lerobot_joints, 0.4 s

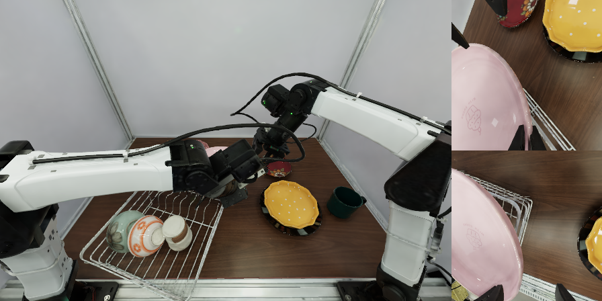R joints 36 113 118 -79 -23 41, 307 -98 220, -2 46 -89, -4 -89 -46, 43. L joints -72 109 100 -50 -28 7, 227 -22 195, 59 -28 -76, -79 -41 -46, 5. Camera -87 6 582, 77 0 -63, 0 -100 0
{"right_j1.pos": 35.8, "right_j2.pos": 113.4, "right_j3.pos": 117.9, "right_j4.pos": -78.8, "right_j5.pos": -23.1, "right_j6.pos": 40.9, "right_grip.pos": 46, "left_j1.pos": -71.6, "left_j2.pos": 109.3, "left_j3.pos": 99.5, "left_j4.pos": -49.6, "left_j5.pos": -28.1, "left_j6.pos": 6.6, "left_grip.pos": 5}

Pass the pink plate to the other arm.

{"right_j1.pos": 37.6, "right_j2.pos": 112.3, "right_j3.pos": 111.3, "right_j4.pos": -69.9, "right_j5.pos": -23.5, "right_j6.pos": 43.1, "right_grip.pos": 48, "left_j1.pos": -71.6, "left_j2.pos": 109.3, "left_j3.pos": 99.5, "left_j4.pos": -49.6, "left_j5.pos": -28.1, "left_j6.pos": 6.4, "left_grip.pos": 0}
